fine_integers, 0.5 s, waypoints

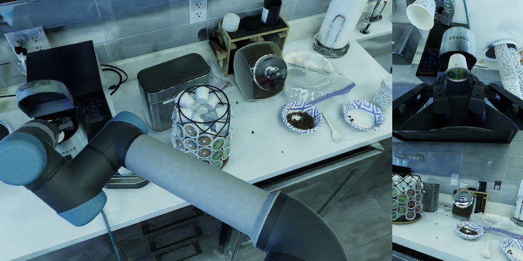R 446 667 373, 72 24 -66, -36 93 -5, 44. Camera -23 344 982, 58 -4 -81, -6 -100 0
44615,66732,37253,-4402,22488,1312,4357

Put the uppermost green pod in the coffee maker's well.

48008,67553,36163,-4297,22551,1557,452
